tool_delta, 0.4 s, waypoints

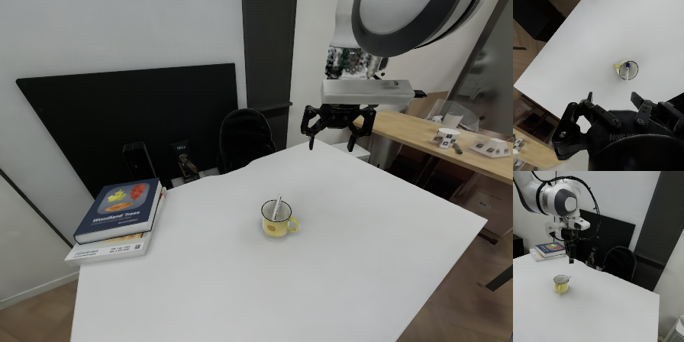R 176 231 418, 1 100 7, -99 0 12, 88. Camera 537, -1 57 82, 100 2 0

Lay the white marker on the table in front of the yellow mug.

R465614657503507554500
